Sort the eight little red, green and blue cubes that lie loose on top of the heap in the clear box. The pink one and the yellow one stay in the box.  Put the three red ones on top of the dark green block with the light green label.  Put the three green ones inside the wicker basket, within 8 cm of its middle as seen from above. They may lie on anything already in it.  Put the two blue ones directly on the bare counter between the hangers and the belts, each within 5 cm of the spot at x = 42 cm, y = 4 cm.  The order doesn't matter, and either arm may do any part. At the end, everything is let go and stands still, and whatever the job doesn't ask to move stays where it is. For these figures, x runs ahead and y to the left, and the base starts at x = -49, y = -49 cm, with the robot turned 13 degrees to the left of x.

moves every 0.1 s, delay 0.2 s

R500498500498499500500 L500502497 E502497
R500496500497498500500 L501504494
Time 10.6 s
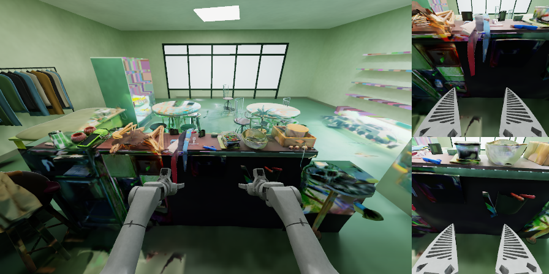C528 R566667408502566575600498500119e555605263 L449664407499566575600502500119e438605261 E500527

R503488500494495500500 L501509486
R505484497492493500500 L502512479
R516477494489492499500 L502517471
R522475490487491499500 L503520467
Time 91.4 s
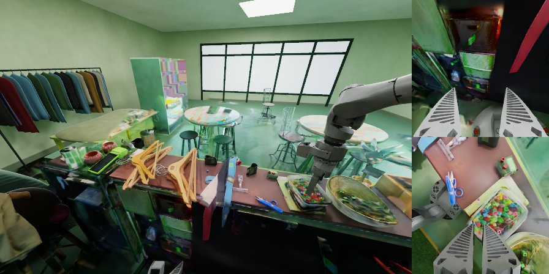C528 R612627359500600500574500567022e624508289 L456711331499566575600502499119e440598204 E500527

hold
hold
hold
hold
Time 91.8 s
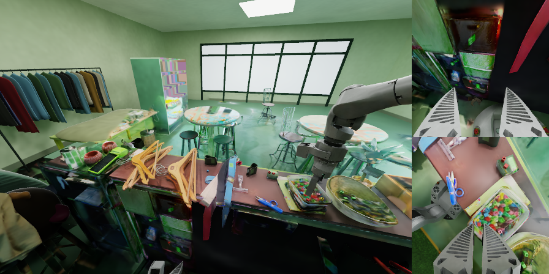C528 R611628358500600500574500567022e624509288 L456711331499566575600502499119e440598204 E500527

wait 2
R501504501
R501507501
R499513500
R498516501
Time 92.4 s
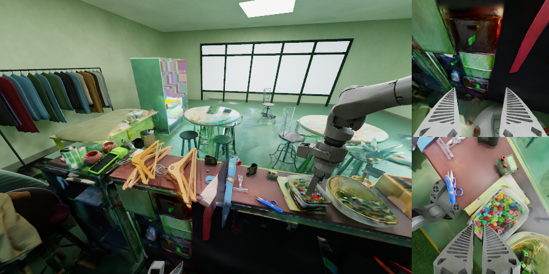C528 R612629358501600500574500567022e624509289 L456711331499566575600502499119e440598204 E500527

R497515501e502514502
R497513500e503514501
R500512497
R500509498
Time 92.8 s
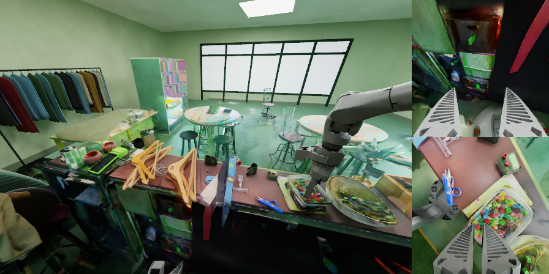C528 R612633359500600500574500567022e625512289 L456711331499566575600502499119e440598204 E500527

R499507501
R498507502
R498505502
R497504501
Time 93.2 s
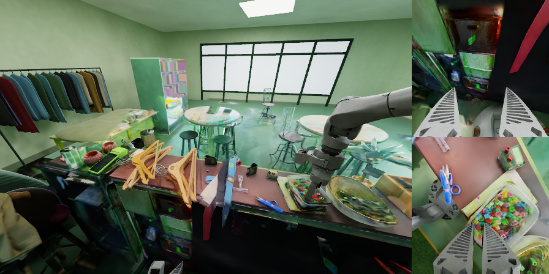C528 R613636358501600500574499567022e625514289 L456711331499566575600502499119e440598204 E500527

R497502502500500501478
R497501502500500501478
R496501501500500501492
R496501501500500501492
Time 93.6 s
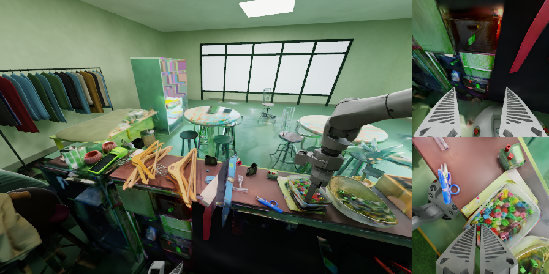C528 R613637358501600500574499567008e625515289 L456711331499566575600502499119e440598204 E500527

R497501500500500501492
R498496500
R498491500
R500482500
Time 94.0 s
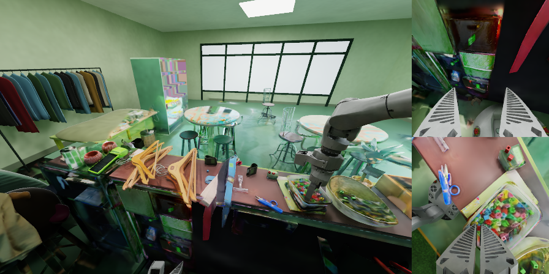C528 R612637358500600500574500567008e625514289 L456711331499566575600502499119e440598204 E500527

R502477500
R503479502
R503483502
R503491501
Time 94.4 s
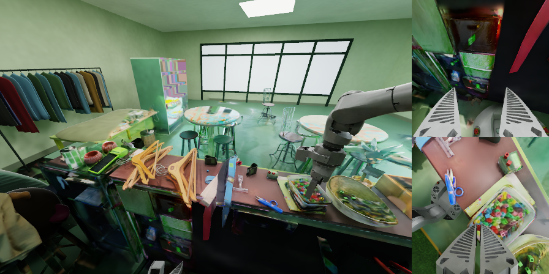C528 R611630358499600500574501567008e625512288 L456711331499566575600502499119e440598204 E500527

R503496501
R503499500
R503499500
R503500500
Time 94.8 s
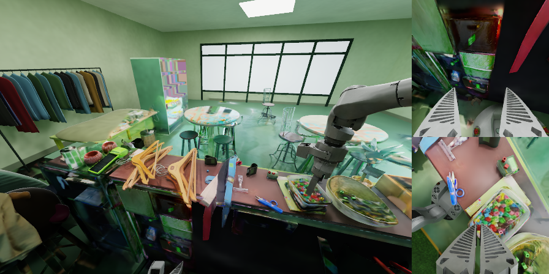C528 R611628358499600500574500567008e625511288 L456711331499566575600502499119e440598204 E500527

R503500500
R503500501
R502500501
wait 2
R499500506501502500492
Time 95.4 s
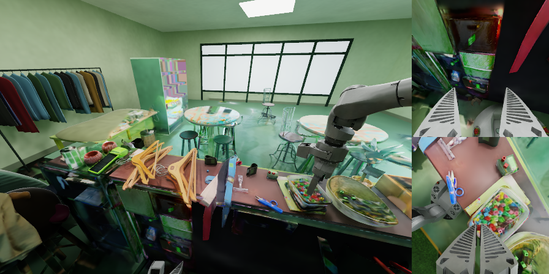C528 R612627358500600500574500567008e625511288 L456711331499566575600502499119e440598204 E500527

R497500512502503500492
R491502524504506500492
R488503532505509501492
R486505542507512501492
R485506549508514501492
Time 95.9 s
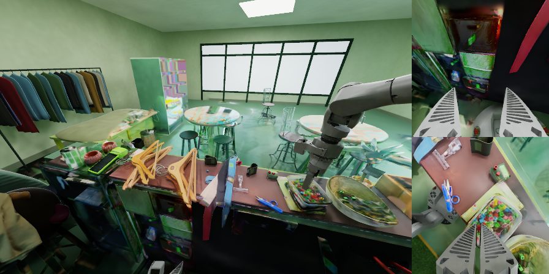C528 R609626368500600507579496561008e623512292 L456711331499566575600502499119e440598204 E500527

R483507553508516500492
R483507555509516500492
R483507554509515500492
R483507554508515501492
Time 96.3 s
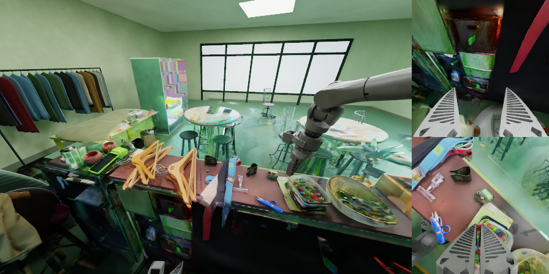C528 R602626391501598520591490541008e616517302 L456711331499566575600502499119e440598204 E500527

R484509547507513501492
R485511540507511500492
R489516527505507500492
R492520518503504501492e489521510
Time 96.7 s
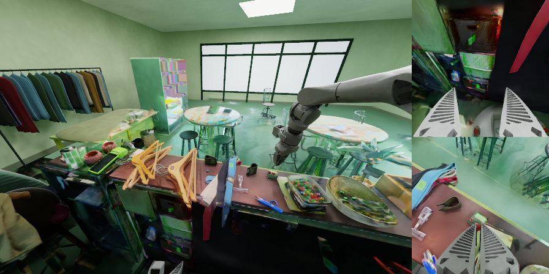C528 R596627410506595531597487522008e608523311 L456711331499566575600502499119e440598204 E500527

R495523508e493521506
R500526501
R501524499
R499520500
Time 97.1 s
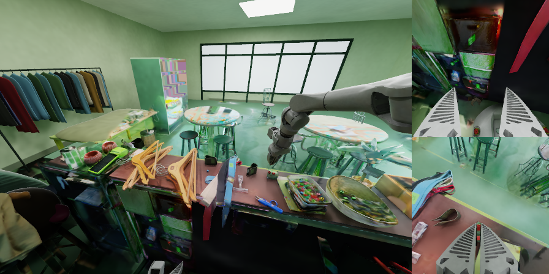C528 R594634415506594533598487518008e605529313 L456711331499566575600502499119e440598204 E500527

R498516500
R499512500
R499507500
R500505500
